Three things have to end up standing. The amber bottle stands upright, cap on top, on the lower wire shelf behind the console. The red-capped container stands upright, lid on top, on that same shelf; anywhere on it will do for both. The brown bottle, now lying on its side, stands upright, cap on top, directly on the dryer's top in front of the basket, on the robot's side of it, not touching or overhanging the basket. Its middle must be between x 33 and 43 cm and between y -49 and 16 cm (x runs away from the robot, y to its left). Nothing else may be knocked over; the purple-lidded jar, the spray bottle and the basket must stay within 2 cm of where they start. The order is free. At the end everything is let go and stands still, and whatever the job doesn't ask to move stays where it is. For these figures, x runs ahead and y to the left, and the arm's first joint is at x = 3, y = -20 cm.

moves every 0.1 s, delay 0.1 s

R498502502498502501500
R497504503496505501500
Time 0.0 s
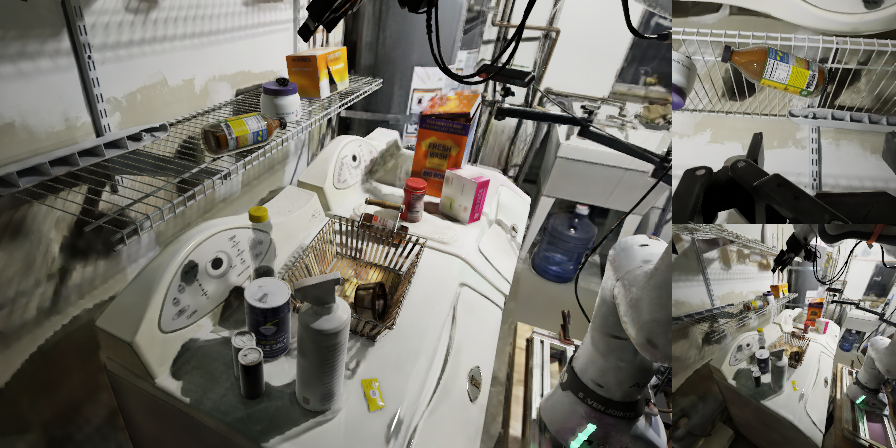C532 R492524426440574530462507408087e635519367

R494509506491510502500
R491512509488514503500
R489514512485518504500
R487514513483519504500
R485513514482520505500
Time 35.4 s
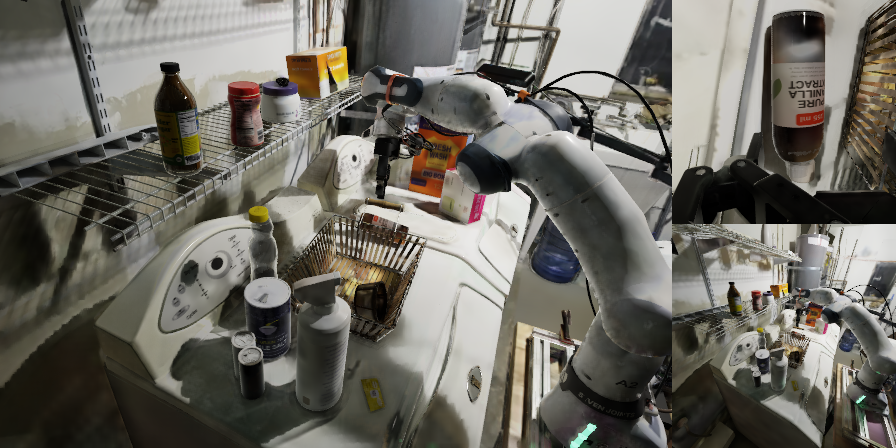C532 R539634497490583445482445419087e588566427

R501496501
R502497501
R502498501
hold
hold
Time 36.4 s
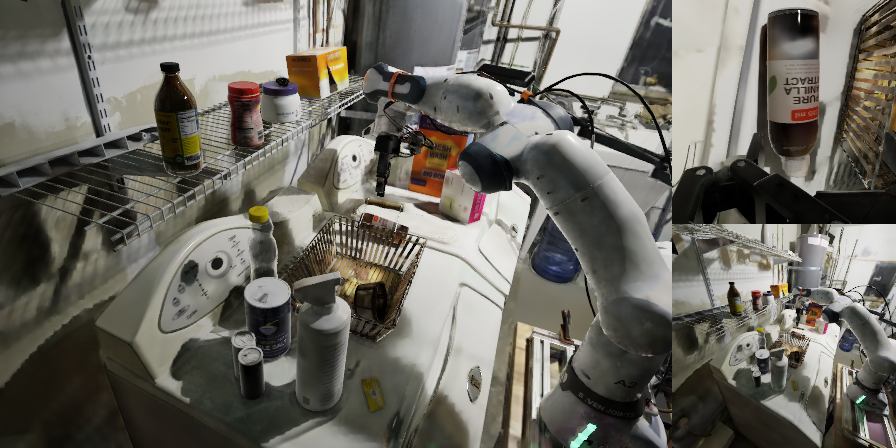C532 R539633498489582444482443420087e590566428

hold
hold
hold
hold
hold
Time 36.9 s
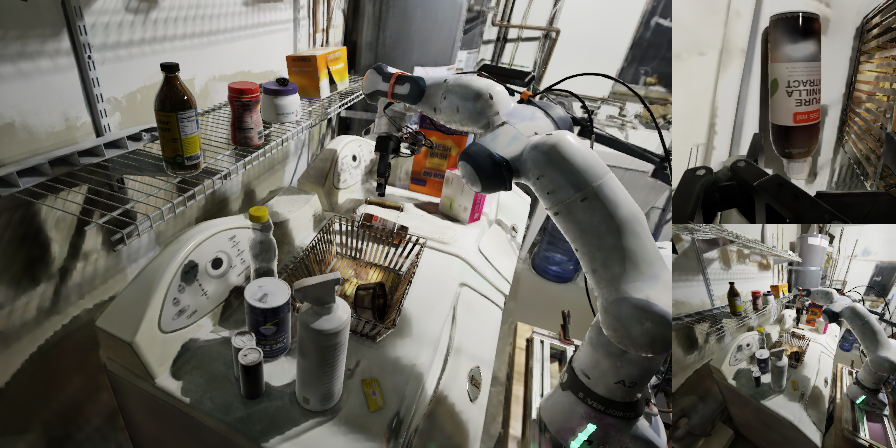C532 R540633498490583445482444419087e590566428

R499506498500500500478
R498512497500500501478
R497522495499500501479
R496531494499500502495
R495537490
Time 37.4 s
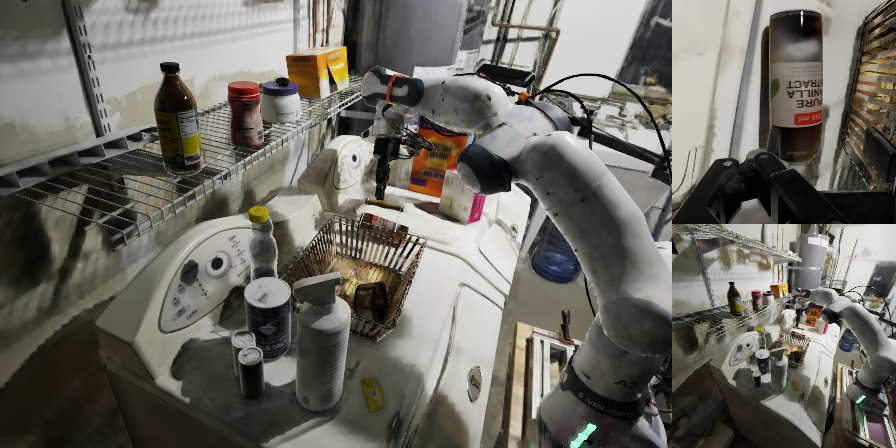C532 R539636497491582444481443420065e589567428

R495538488500500503500
R497529489500500504500
R498523487500499504500
R499517487500499504500
R498514488500499504500
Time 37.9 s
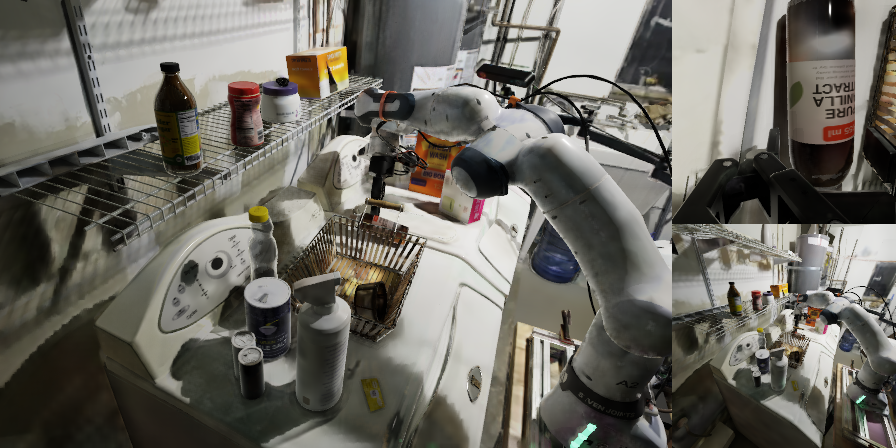C532 R537648494491582443480443420065e586568426

R499508489500500504500
R499506490500500504500
R499505490501500504500
R499504490501500505500
R499504490501500505500
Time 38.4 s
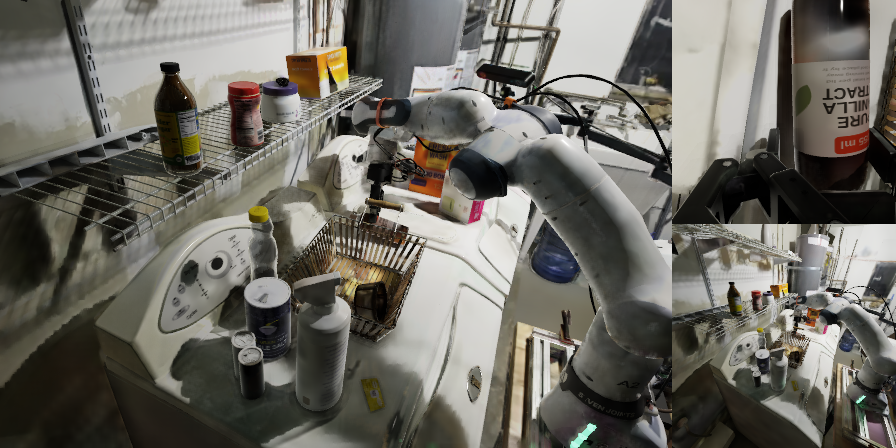C532 R536652492491582443480443420065e584567425

R500505490500500505500
R500505489500500504500
R500503491500500504500
R500501492501500504500
R501499494501499505500
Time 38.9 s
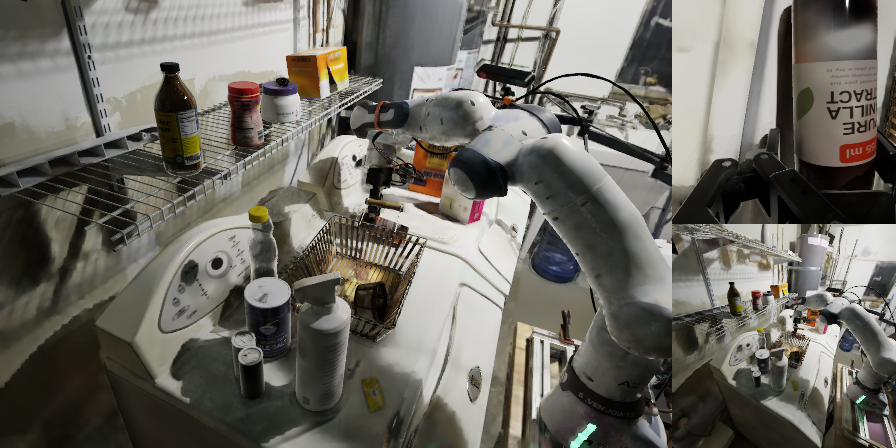C532 R536655490491582443480443421066e583567423

R501498495501499505500
R502497495501500505500
R502497495501500504500
R502497494500500503500
R503499493
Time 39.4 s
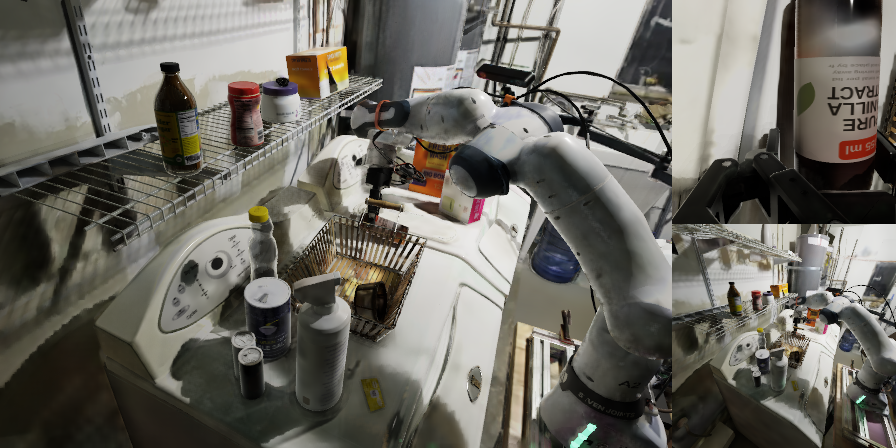C532 R535654491489583445483444419066e583565422

R505503493
R505506496
R504506498
R502504500
R500501501
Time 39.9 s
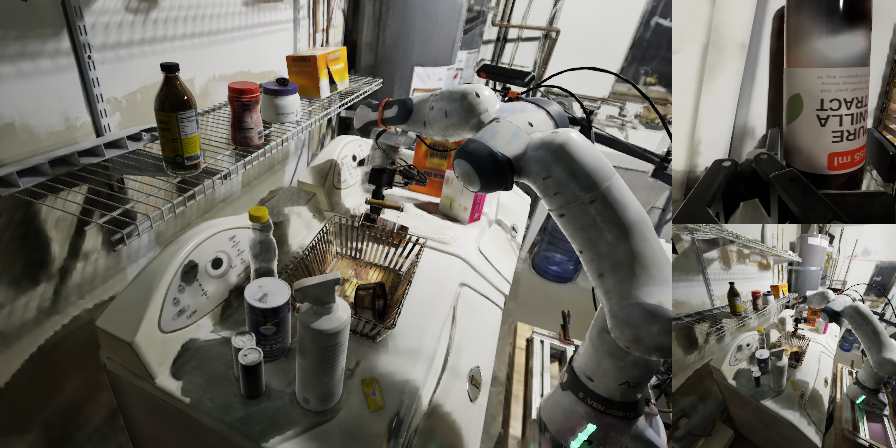C532 R536654488488582444483442420066e584563421

R500500502
R500500502
R499500502
R499500502
R499500502
R499500502
R499500502
R500500502
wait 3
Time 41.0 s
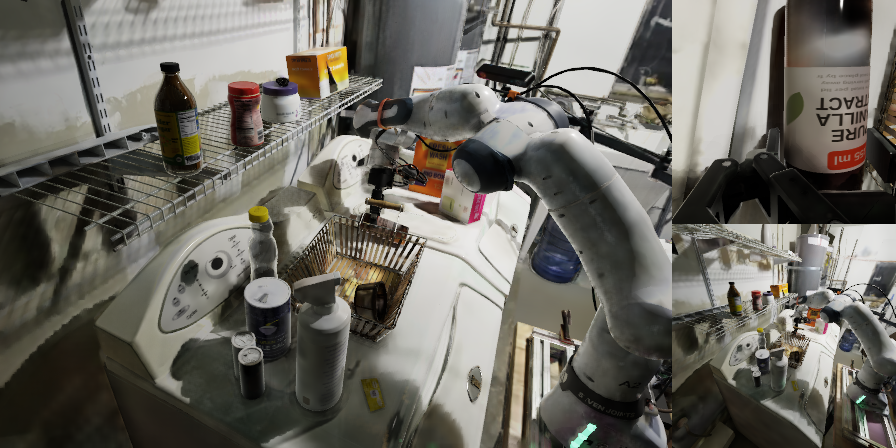C532 R536654489488582444483443420066e584563421

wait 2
R500502501499501500460
R501502502499500500460
R500501502500501500460
R500501502500501500460
R500500502500501500460
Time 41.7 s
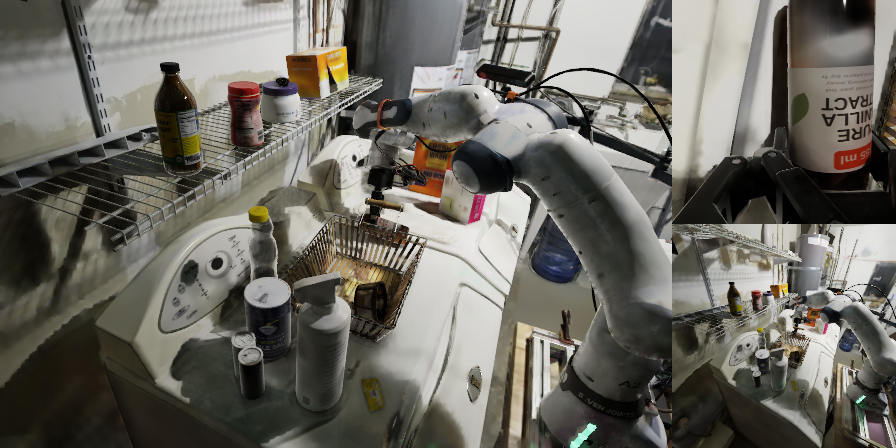C532 R536654489489582444483443420057e584563422

R500500502500501500460
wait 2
R503492507
R505485511
R514470516501500505490
R522455517501500509490
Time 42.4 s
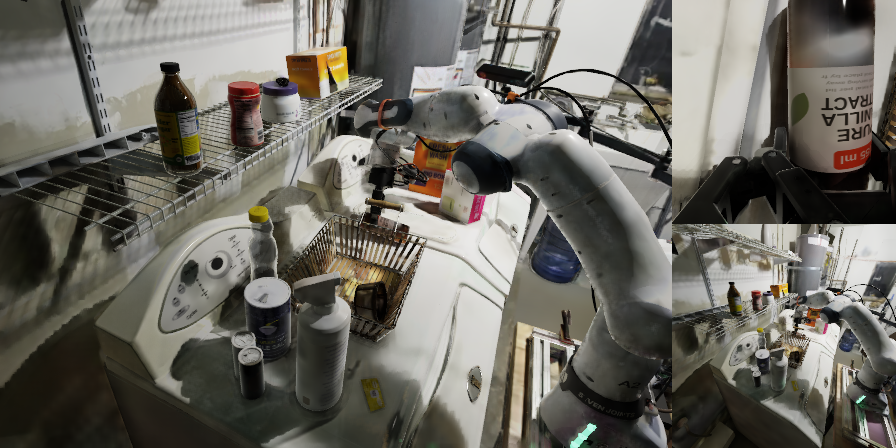C532 R537654491488582444483443420057e585563422

R533443516503499517490
R541433512504498524490
R542432498505497529490
R538435482505498533490
R529445464505499534490
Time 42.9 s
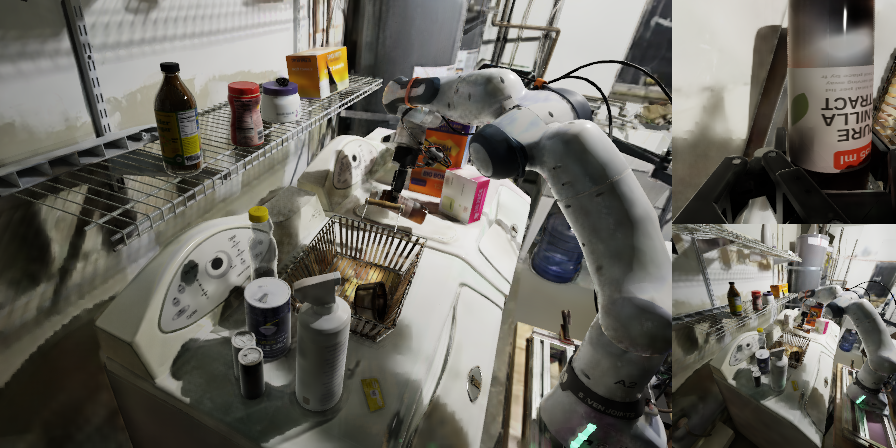C532 R551639502476583449494446416057e594556424

R521454453505499535490
R508468455504500527490
R505472450504500527490
R504474448505500528490
R501478454505500524490
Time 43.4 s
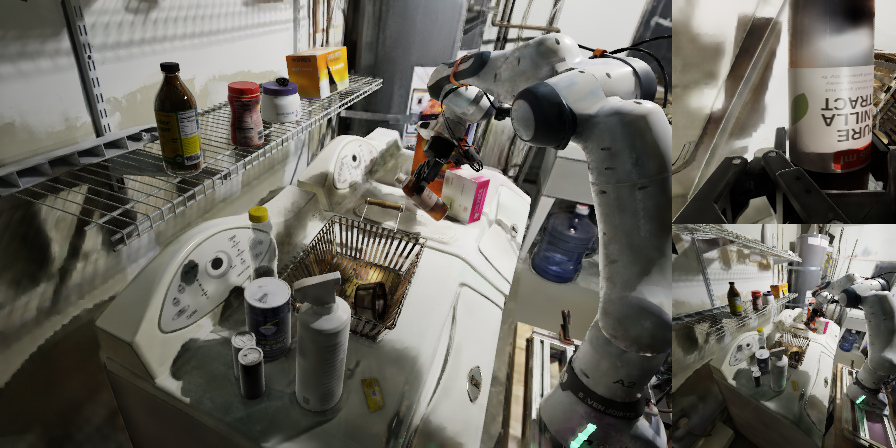C532 R562628494454575452511451413057e606539414

R503476449505501525490
R504474446506501527490
R502475450505501525490
R504475447506501527490
R504475445507502528490
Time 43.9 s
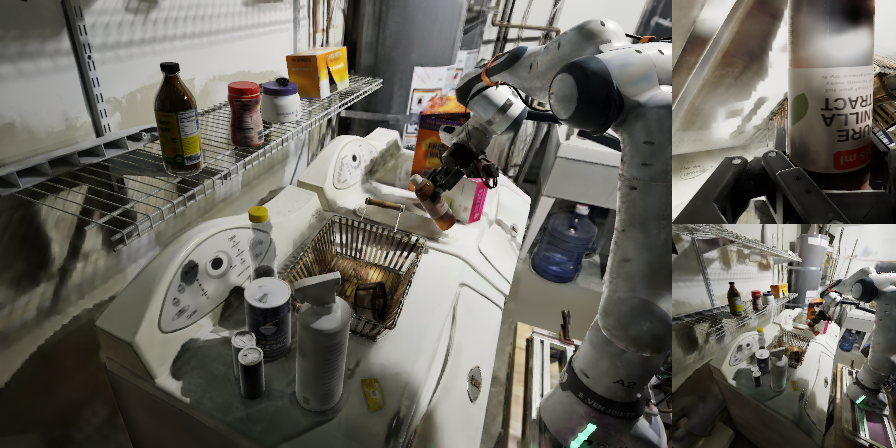C532 R567624481439564454523459412057e615530405

R502478452506502525490
R503479448506502527490
R503479446507502529490
R500480455506502525490
R500482453506502527490
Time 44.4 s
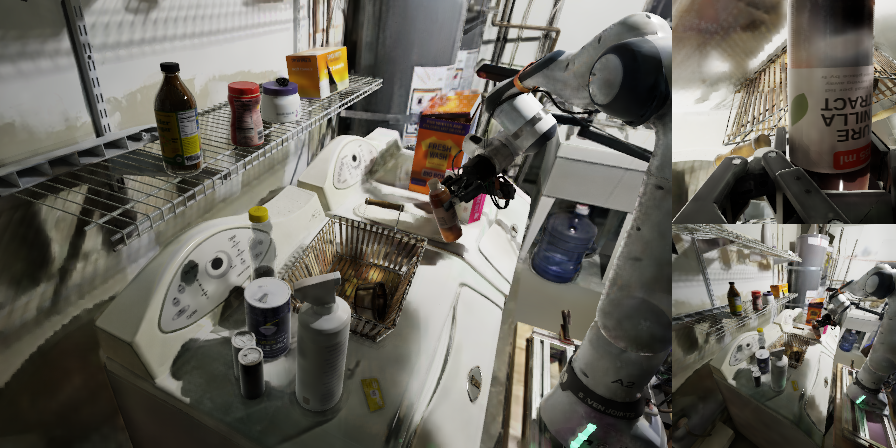C532 R572622468425550456533471410057e624525397

R499483451506501529490
R497490451507501532490
R496497452507501533490
R494505460506502530490
R493511468505502526490
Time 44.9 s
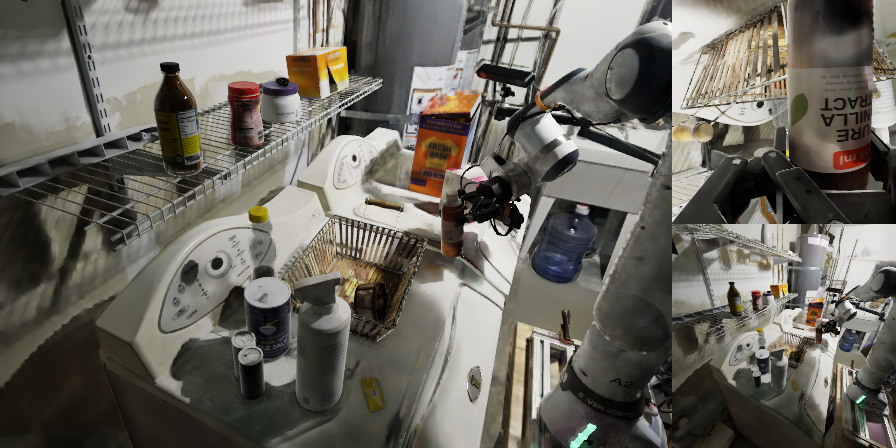C532 R575623455415529457541488410057e628524395

R492516478504502520490
R492517486503502515490
R492510491502503511490
R491504494501503508490
R491498495501503507490
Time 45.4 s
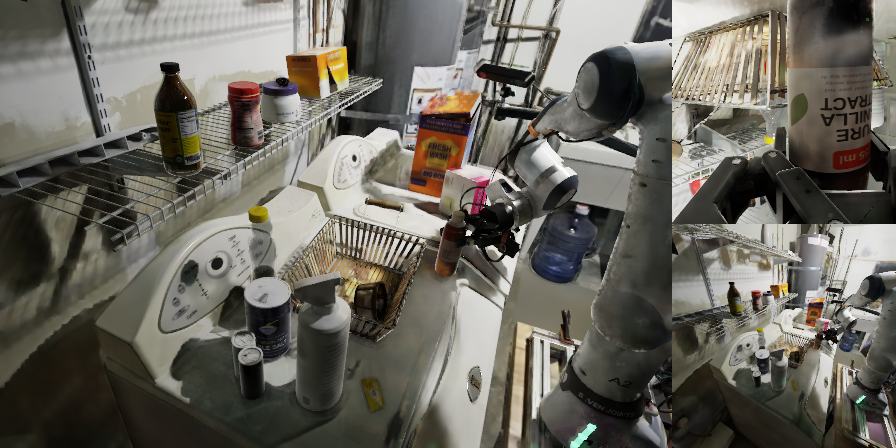C532 R576632448411517458542496409056e623528403

R492495496501502507490
R492495497502502507490
R492497497502502507490
R492499497501502507490
R492497497501502507490
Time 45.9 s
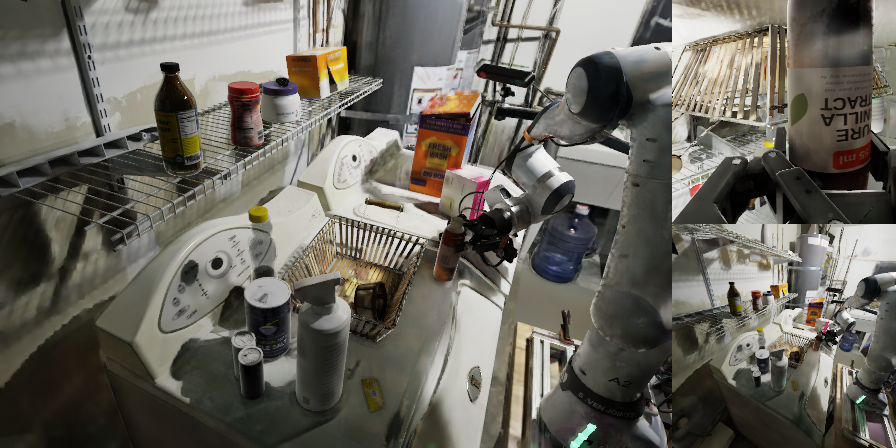C532 R576635448411517458542497409056e621529406

R493499497501502506490e504501504
R493502497501502505490e504502504
R493503497502503505490
R493503497502503504490
R493503496502502504490
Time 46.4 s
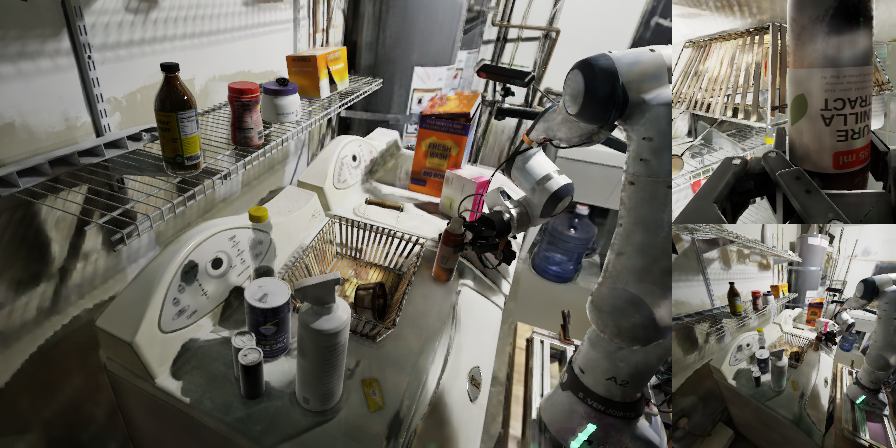C532 R576636448410514458542497409056e622530408

R493503496502502503490
R493503496502502503490
R492503496502502503490
R493503496502502503490
R495503496501502502490
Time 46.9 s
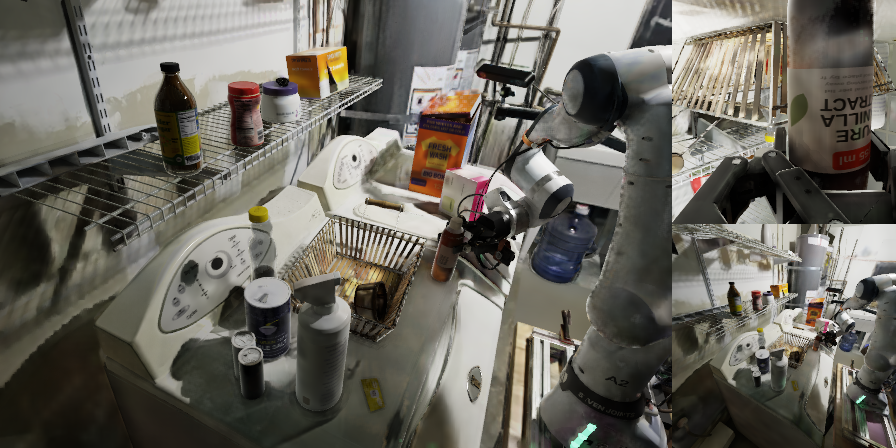C532 R575636448410513458542499409056e622531408

R497503496
R499503497
R500503497
R500503497
R500503497
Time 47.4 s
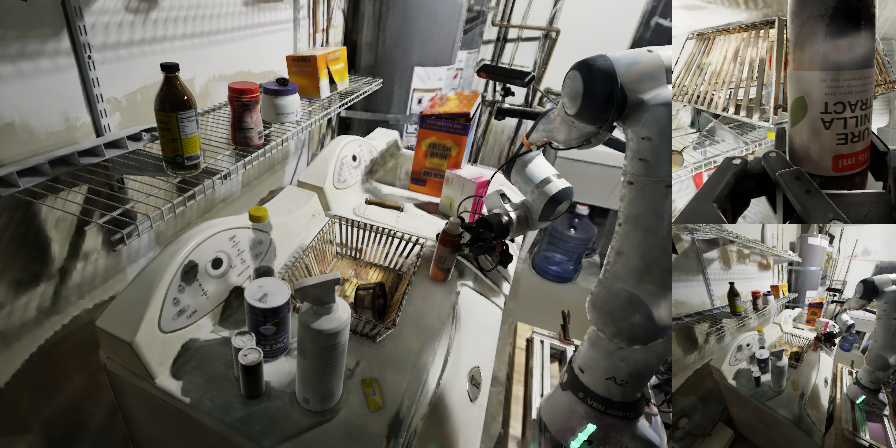C532 R574636448409511460540500409056e622531408

R500503497
R500502499501500499531
R501501501501500499531
R501501501501500499531
R501500500500500499524
R501498501500500499512
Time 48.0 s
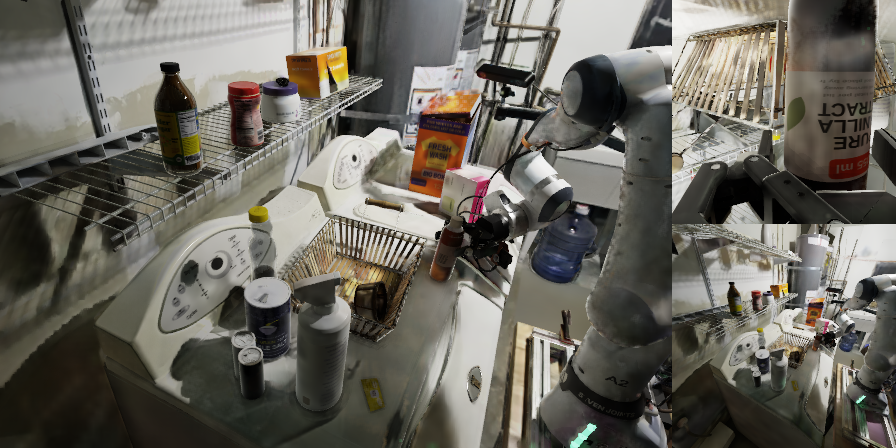C532 R574636448409511460540500409081e622531409

R501497501
R510495505
R518493508
R534487515
R548482520
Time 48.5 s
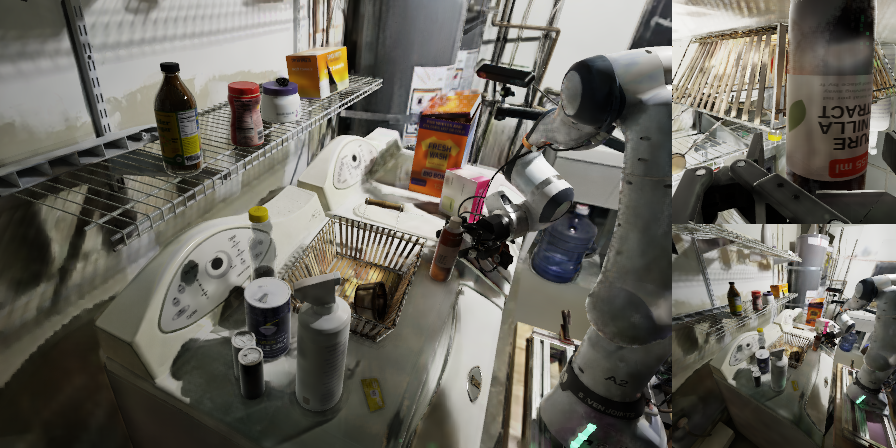C532 R575637449409512461539501408087e622531409

R549464518
R545450514498496499500e525489483
R532444508498496498500e525484473
R522440502497496497500
R514444497498496497500
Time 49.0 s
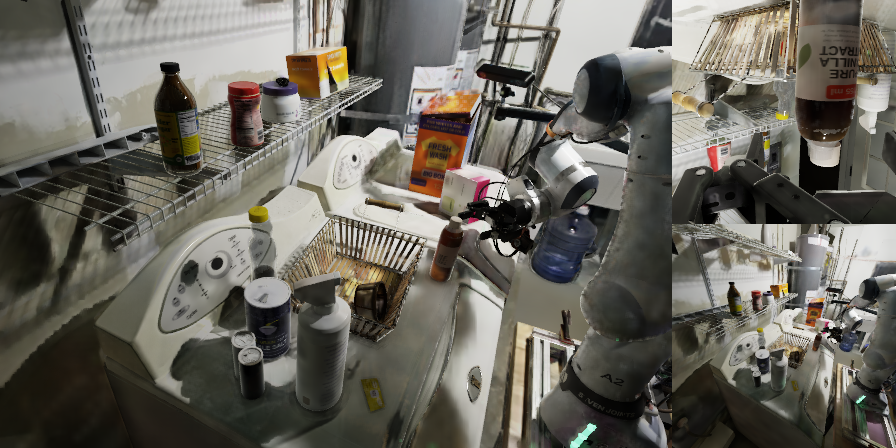C532 R588626457407510463537503407087e628530408

R510450493498496497500
R508464491498496497500
R508476490497496497500
R508485490497496496500
R508490490497497496500
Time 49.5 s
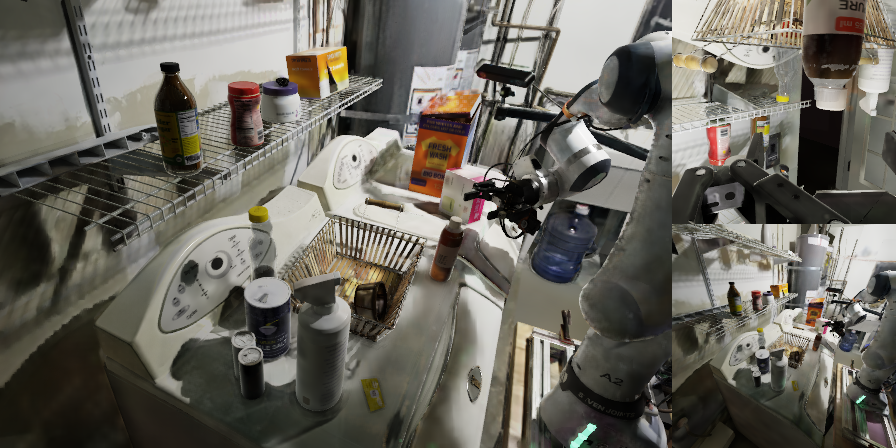C532 R590615458408510463538504407087e632526401

R508490491497497497500
R508490491497497497500
R507489493497498497500
R505490496498498498500
R503493498
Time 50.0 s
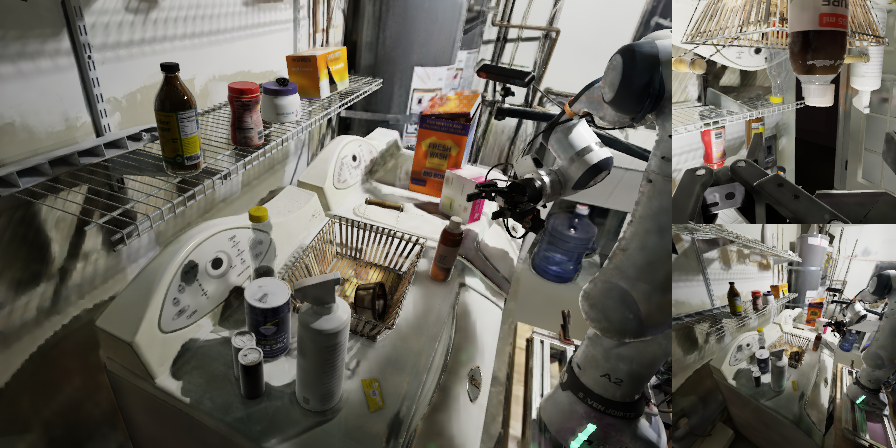C532 R591613456409512460540500408087e632526400

R501497499
hold
R499503501
R499503501
R499503501
R499503501
R499503501
R499503501
R499503501
R499503501
R499503501
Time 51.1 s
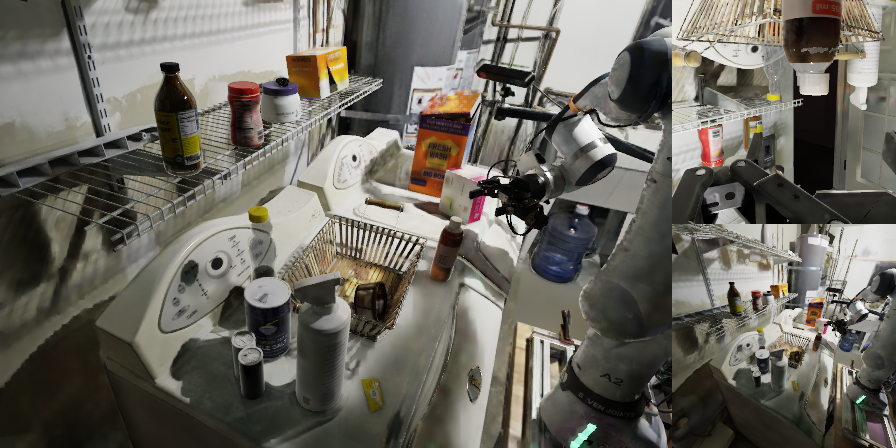C532 R592611456409512460541500409087e633525398

R499502501
R499501502
hold
hold
hold
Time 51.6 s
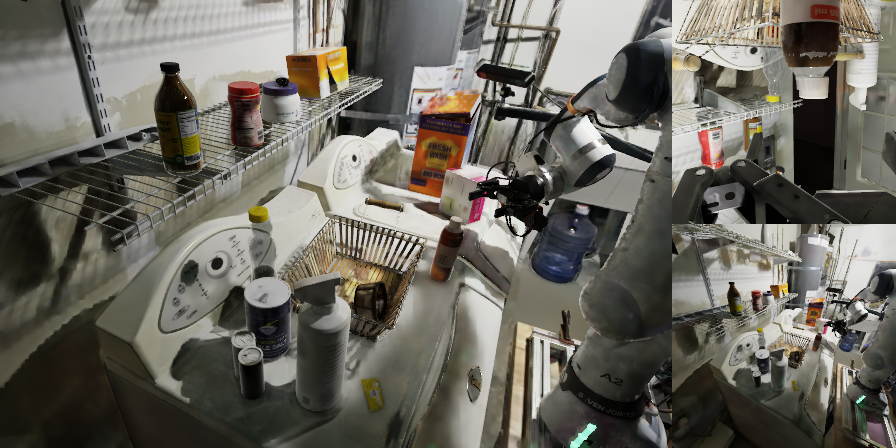C532 R592612456410512459541499409087e633525399

hold
hold
hold
hold
hold
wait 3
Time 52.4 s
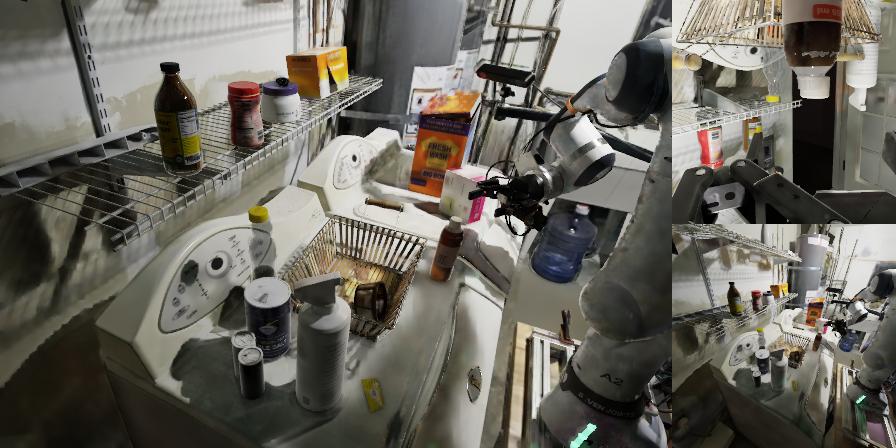C532 R592612456410512459541500409087e633525399

hold
hold
hold
hold
hold
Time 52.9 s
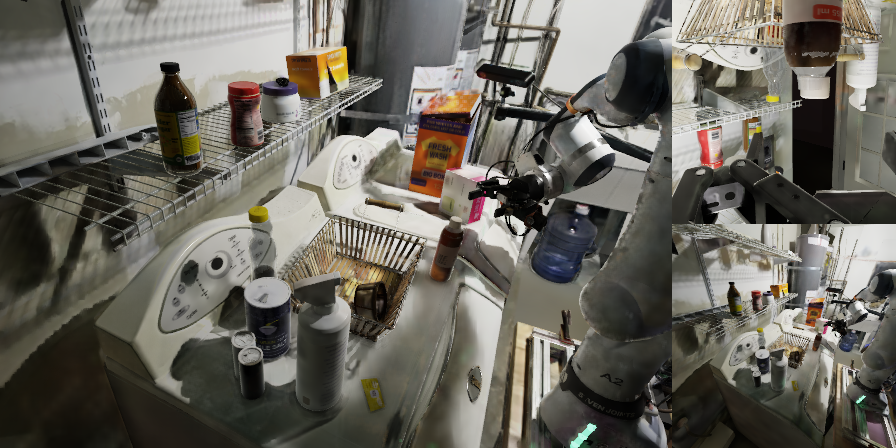C532 R592612456410512459541500409087e633525399

done
